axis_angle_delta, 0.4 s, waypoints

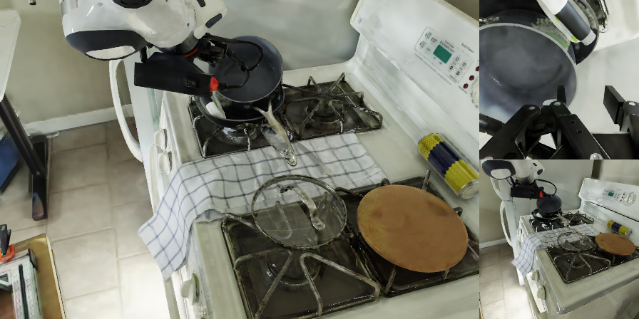R 534 307 185, 45 54 -71, -75 66 3, 45. Camera 273 -395 603, 32 65 -69, 90 -44 0

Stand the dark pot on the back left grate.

position: 3.8 4.5 -5.1; rotation: 0.50 -0.33 0.80 1.1; gripper: 4.5
